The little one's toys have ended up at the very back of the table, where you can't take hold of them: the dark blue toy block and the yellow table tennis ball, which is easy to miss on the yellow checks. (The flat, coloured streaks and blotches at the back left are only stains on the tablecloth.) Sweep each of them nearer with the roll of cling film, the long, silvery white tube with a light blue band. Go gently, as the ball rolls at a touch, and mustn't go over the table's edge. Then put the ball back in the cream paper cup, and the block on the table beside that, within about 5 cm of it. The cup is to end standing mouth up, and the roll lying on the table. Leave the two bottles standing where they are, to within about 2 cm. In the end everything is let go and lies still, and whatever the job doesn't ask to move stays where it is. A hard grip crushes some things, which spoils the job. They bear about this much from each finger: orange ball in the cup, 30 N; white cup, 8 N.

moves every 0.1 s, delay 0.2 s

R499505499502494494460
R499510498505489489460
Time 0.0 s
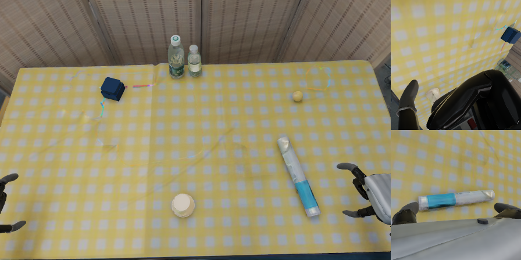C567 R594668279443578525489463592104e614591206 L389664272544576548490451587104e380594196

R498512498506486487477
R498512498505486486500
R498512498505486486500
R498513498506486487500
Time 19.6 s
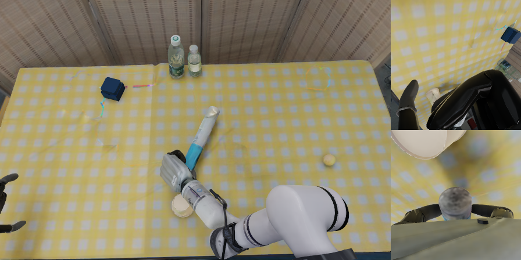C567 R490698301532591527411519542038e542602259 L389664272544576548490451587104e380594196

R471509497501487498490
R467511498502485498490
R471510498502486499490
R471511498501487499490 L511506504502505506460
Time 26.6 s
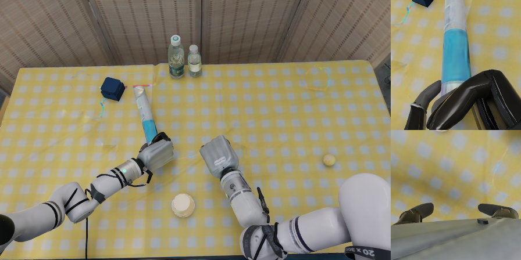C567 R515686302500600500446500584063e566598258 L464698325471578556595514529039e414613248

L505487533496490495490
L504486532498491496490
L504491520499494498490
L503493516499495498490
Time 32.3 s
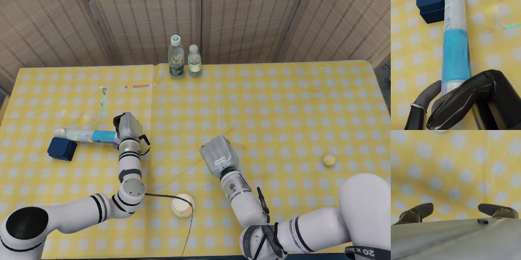C567 R515686302500600500446500584064e566598258 L435698327443582497523519595039e427618251

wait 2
L501501503500506504490
L501501506501511507490
L500510502502514509490
L499517498503516510490
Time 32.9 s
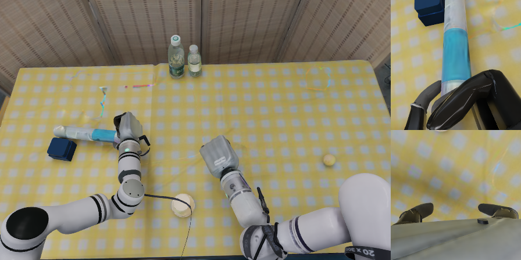C567 R515686302500600500446500584064e566598258 L435698328440580500527520594039e427619251

L500525493502517510490
L500526494502517510490
L499524495501511508490
L501521497500506505490
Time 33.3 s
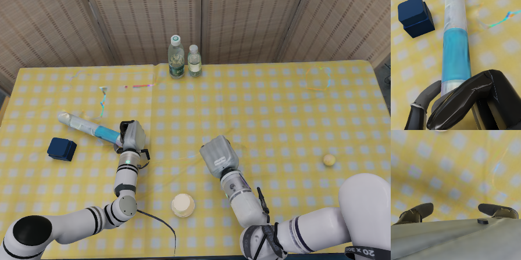C567 R515686302500600500446500584064e566598258 L434705328432572517544520588039e425624247

L502515499500503502490
L501511498
L501506499499501500526
L501503499499500500526
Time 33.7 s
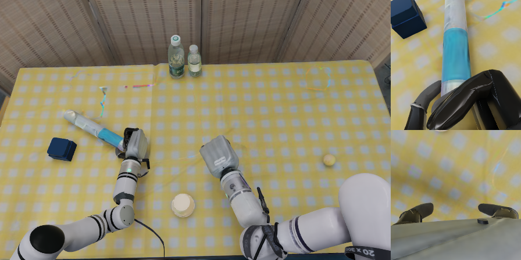C567 R515686302500600500446500584064e566598258 L434712327430567523549522584039e428630244

L500501500500500500522
L500500500500500500506
hold
hold
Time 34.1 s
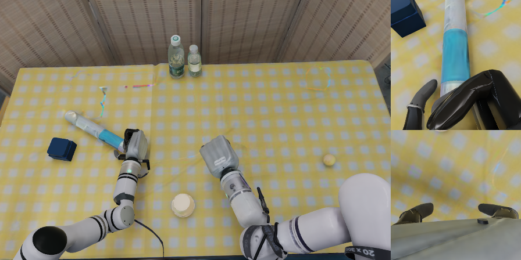C567 R515686302500600500446500584064e566598258 L434713327430568523550522584054e428630244

hold
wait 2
L505482495499500498500
L511463490498501495500
L514466487498500491500
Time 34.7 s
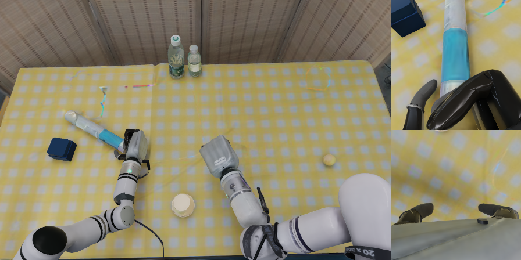C567 R515686302500600500446500584064e566598258 L435712326430568523550523583054e427629244

L516480482497499490500
L523491477496500489500
L524492478496501489517
L523494478496501489517e492491501
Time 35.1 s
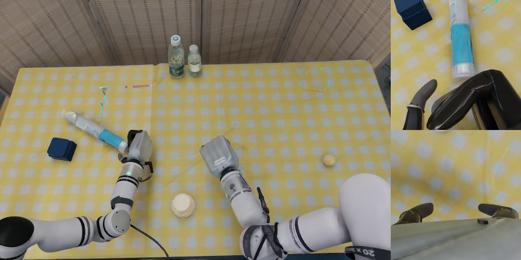C567 R515686302500600500446500584064e566598258 L443702319440577521554521581054e418619247

L523495478496501489510
L523495478496501489500
L525495477496501488500
L524495478496501489500
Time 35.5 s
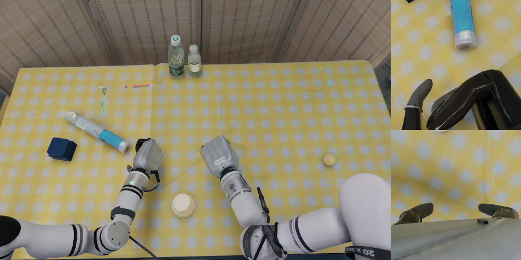C567 R515686302500600500446500584064e566598258 L454700309453587517559517579068e415616247

L524495478496501489500
L525495478496501489500
L525495478496501489500
L525495478496501488500
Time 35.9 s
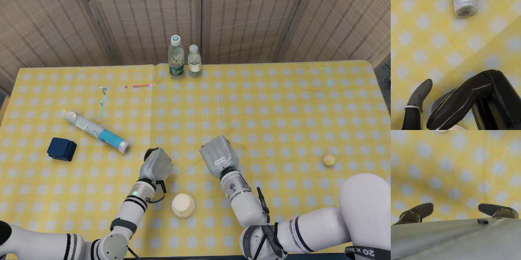C567 R515686302500600500446500584064e566598258 L464698300468594512563512577068e412617245

L526496477496501488500
L524497479496501490500e499504497
L516498486497501493500e501501500
L512498490498501495500
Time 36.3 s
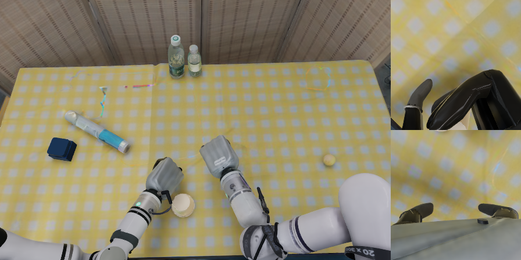C567 R515686302500600500446500584064e566598258 L474696290484598506565506575068e411618243

L513497489498501495500
L513498489498501494500
L510499491498500495500
L508499493499500497500
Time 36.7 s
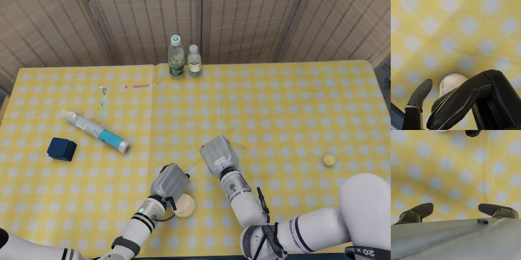C567 R515686302500600500446500584064e566598258 L480696286492600503567503574068e411619243

L508499493499501497500
L506499495499500497500
L506499494499500497500
L507499494499500497500
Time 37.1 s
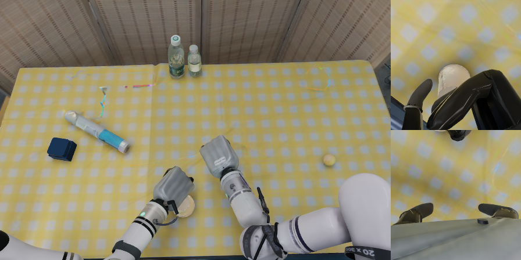C567 R515686302500600500446500584064e566598258 L483695283496600501567502574068e410620242

L506499495
L503500497
hold
hold
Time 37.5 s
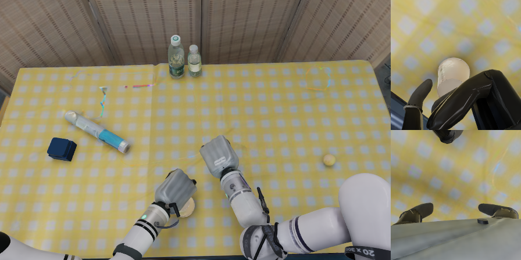C567 R515686302500600500446500584064e566598258 L485695281499600500567500574068e410621241

hold
L504504493500500499500
L508507488
L509508487
L505505492
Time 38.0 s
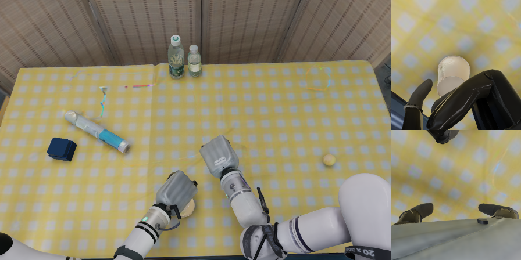C567 R515686302500600500446500584064e566598258 L486696279500600500567500574068e411623241

L502507496
L500508499
L501508499
L501507498
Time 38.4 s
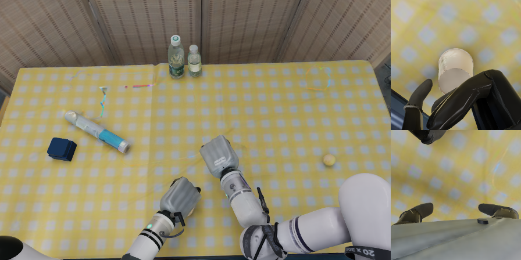C567 R515686302500600500446500584064e566598258 L488698276500600500567500574068e413627239

L501508498
L501508499
L501506500
L501503500
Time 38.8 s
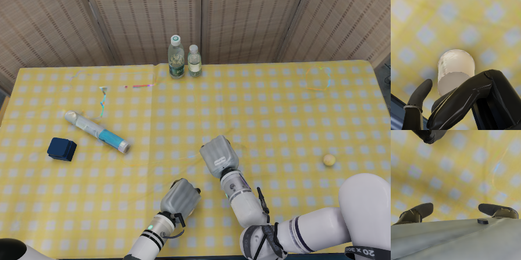C567 R515686302500600500446500584064e566598258 L488701276500600500567500574068e414628238

hold
hold
hold
R499500497498502508521 L500500499499501500481
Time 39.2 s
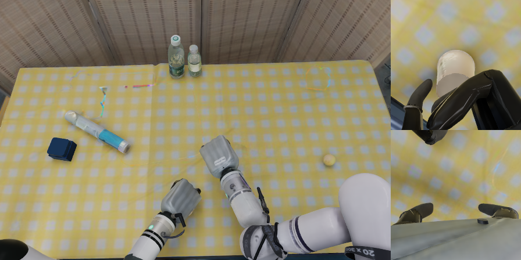C567 R515686302500600500446500584064e566598258 L488702276500600500567500574068e414629238

R498501493495504515521 L500500499499501500481
R500502492494505517513 L499500500500500500490
R499501492495505517500
R499501491495505517500 L500489500500500499500
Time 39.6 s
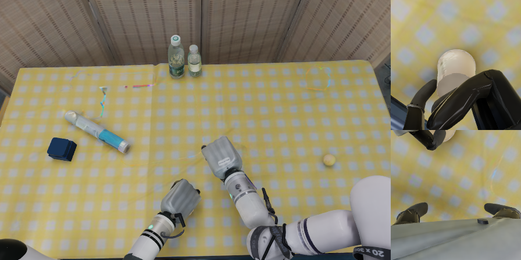C567 R514687300486599496450496586081e571599257 L488702276500600500568500574054e413628238

R498502491494504517500 L499478501499499498500
R499502492494504516500 L497478503497496492500
R500502493495505516500 L495485503495494486500
R500502493495505517500 L492493503495493484500
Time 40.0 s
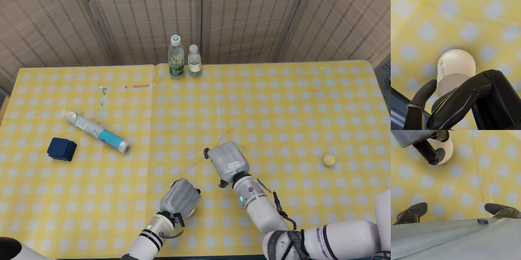C567 R512687296461592490457492590082e581604252 L489697276504600498567499574054e411626238

R499503491495505517500 L493495503495493483500
R498503491495505516500 L493498502494494484500
R498503491494505517500 L492498503495494484500
R498503492494504517500 L492498503495493484500
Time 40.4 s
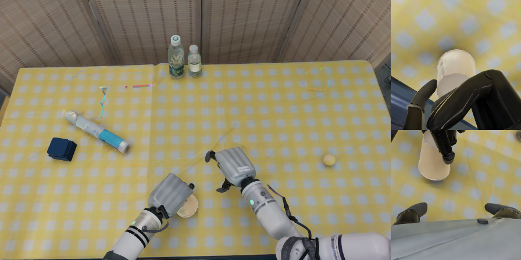C567 R512687293439578487466489594082e589610245 L487694276529595491558491581054e403625231

R499503492495504516500 L492498502495493485500e488503477
R498503492495505516500 L493498502495494485500e490503478
R498503491495505517500 L493499502495494485500
R498504491495505517500 L492499502495494484500
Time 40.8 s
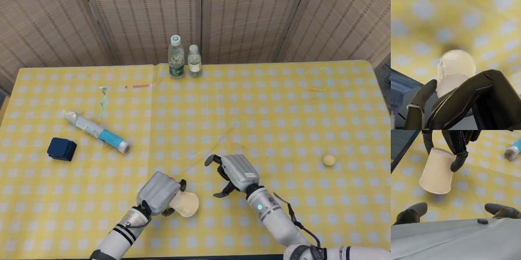C567 R511688290421559486475490596082e595617237 L485693277552584487546485588054e397626221

R499504492495504516500 L494499501495494484500
R498504492495504516500 L493500501495494485500
R498504492495504516500 L494499501495494485500
R498504490494505516500 L494499502495494485500
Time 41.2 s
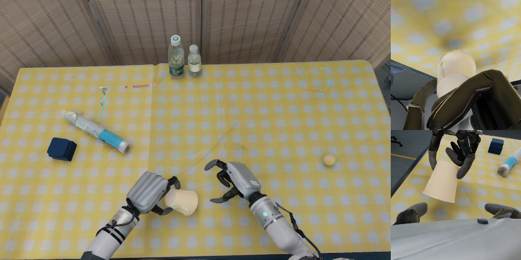C567 R510688287407536488485492598082e597625229 L483692278573567486532484593054e395629212

R498504490495505516500 L494499502495494485500
R497503491495505517500 L494499501495494485500
R497504491495504515500 L495499500495494485500
R499503494498502509500 L497500500498496492500
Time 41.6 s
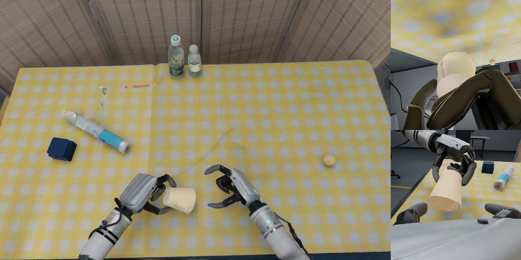C567 R509689283401510493493498600082e596631223 L480691279588546489519486597054e395630209

R500502498 L497500500497496491500
L496498501495494485500
L494500501495494485500
L496498500495494485500
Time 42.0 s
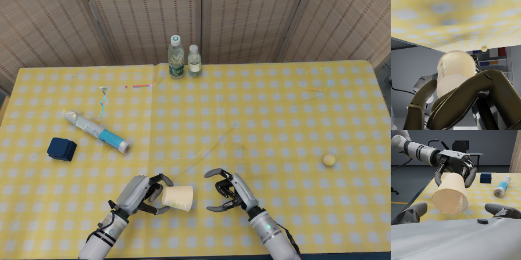C567 R508690281400499496496500600082e594635220 L479691279596528494510490599054e396632209

L496499500494493484500
L496499500494493483500
L497500500497496491500
hold
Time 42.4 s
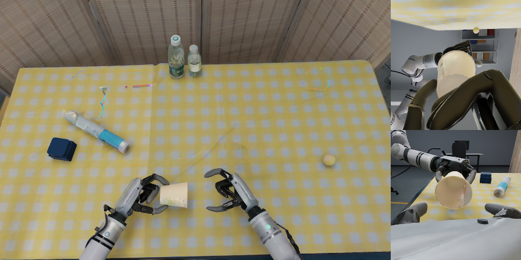C567 R508690281400499496496500600082e594635220 L477690279600504502498499600054e399634208

hold
hold
R485501499
R473502498499499501500
R469501498499498503500
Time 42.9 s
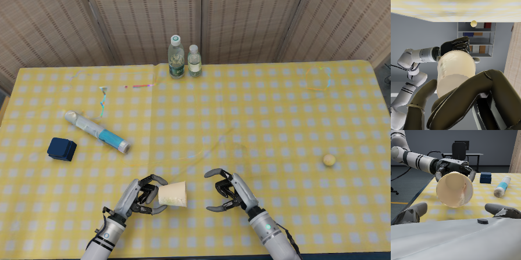C567 R507690281400500496496500600082e593636221 L476690279600499504496500600054e400636208

R483501500
R488501500
R487500500
R485499500
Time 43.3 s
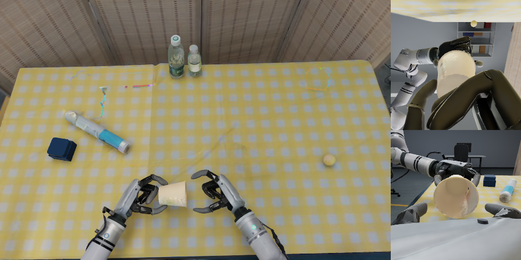C567 R498691281400498494494500600082e588639222 L476690279600499504496500600054e400636208

R489499500
R491499500
R492500500
R492500500
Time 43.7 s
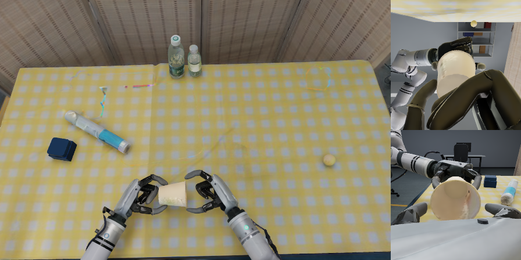C567 R494690280400498494494500600082e585641222 L476690279600499504496500600054e400636208

R493500500
R494500500
R494500500
R495500501
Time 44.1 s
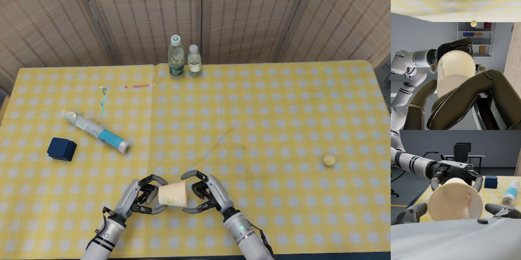C567 R491690280400498494494500600082e584643222 L476690279600499504496500600054e400636208

R498500501e498499506
Re499498505
hold
hold
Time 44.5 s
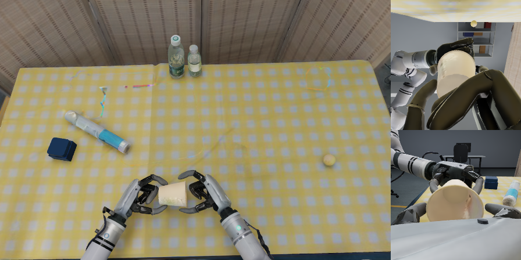C567 R489690280400497494494500600083e582643223 L476690279600499504496500600054e400636208

hold
hold
hold
hold
hold
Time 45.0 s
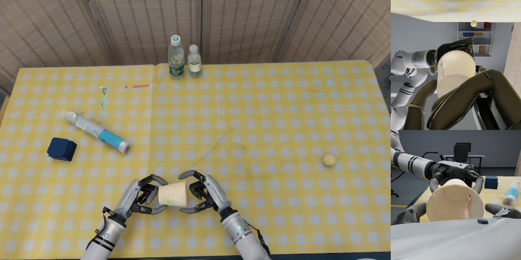C567 R489690280400498494494500600083e582643223 L476690279600499504496500600054e400636208

R500499500500500501479
R500499500500500501479
R500500500500499500489
hold
hold
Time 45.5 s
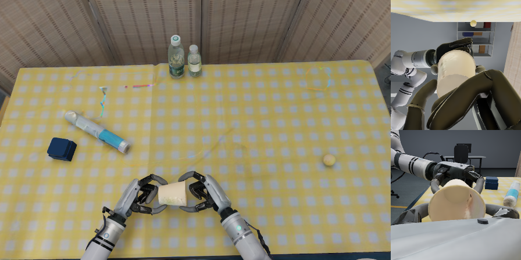C567 R489690280400497494494500600068e582643223 L476690280600499504496500600054e400636208

hold
hold
hold
hold
L501500500500500500523
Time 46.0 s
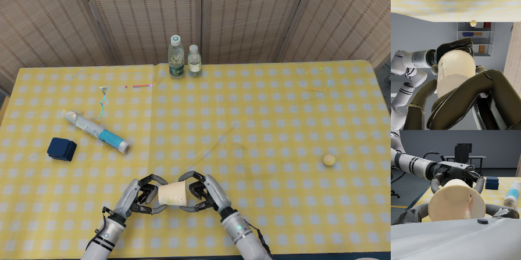C567 R489690280400497493493500600068e583642224 L476690280600499504496500600054e400636208

L501500500500500500523
L500500500500500500513
hold
hold
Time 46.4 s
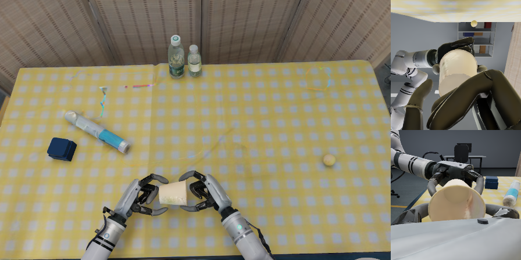C567 R489690280400497494494500600068e583642224 L477690279600500504496500600067e400636208

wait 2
L485500500500500500509
L470500500500500501509
L468501501501500503506
R500500499503498495500 L471500505501501507500
